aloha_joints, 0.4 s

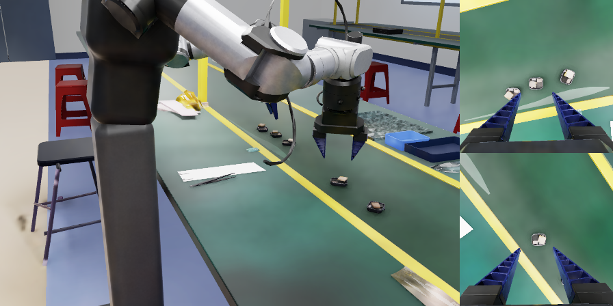R joints -51 -43 36 -78 -63 76 -113, 477 -182 85, 21 28 -94, 82 -58 1, 70. L joints -42 35 -14 -78 37 84 82, 502 263 83, 33 -6 -94, -18 -98 0, 69. Camera -184 -1137 501, 33 88 -34, 94 -35 0
[-0.728, 0.613, -0.244, -1.367, 0.654, 1.465, 1.425, 0.67, -0.895, -0.754, 0.625, -1.369, -1.097, 1.329, -1.973, 0.68]

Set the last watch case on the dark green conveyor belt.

done
